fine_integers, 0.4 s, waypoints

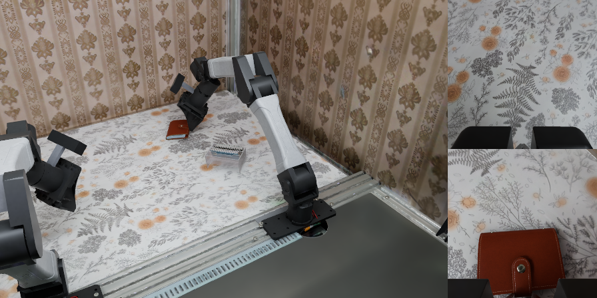R 535 -247 25, 33 47 -82, 83 -56 2, 18. L 191 217 109, 29 -57 -77, -89 -46 1, 0. Camera -630 252 762, 74 -39 -55, -47 -88 0
53459,-24722,2476,-24342,-13091,-7785,1767,19130,21678,10868,22768,-13800,8121,0

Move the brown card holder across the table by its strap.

51277,-22754,2994,-25568,-11377,-7989,383,19143,21684,10882,22767,-13801,8129,0
